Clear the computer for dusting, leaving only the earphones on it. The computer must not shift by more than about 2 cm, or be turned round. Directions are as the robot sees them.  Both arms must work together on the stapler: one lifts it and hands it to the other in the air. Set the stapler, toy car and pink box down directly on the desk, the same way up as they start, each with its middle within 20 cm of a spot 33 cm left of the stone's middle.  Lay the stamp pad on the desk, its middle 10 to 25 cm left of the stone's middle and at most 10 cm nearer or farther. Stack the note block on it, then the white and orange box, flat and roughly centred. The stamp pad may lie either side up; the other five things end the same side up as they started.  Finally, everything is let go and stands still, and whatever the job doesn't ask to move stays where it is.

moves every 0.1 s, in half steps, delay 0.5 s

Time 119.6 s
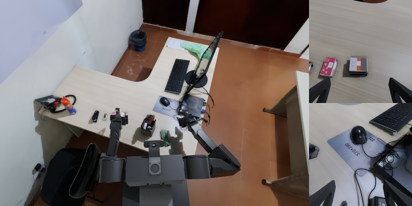C556 R552792420461551577589500545067e623770326 L438792421502557582600499498081e413797315

hold
hold
hold
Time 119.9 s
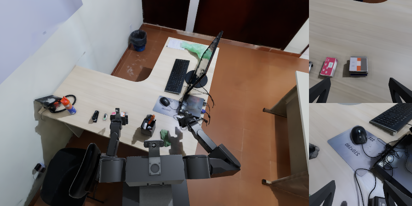C556 R552792420461551577589500545067e623770326 L438792421502557582600499498081e413797315

done
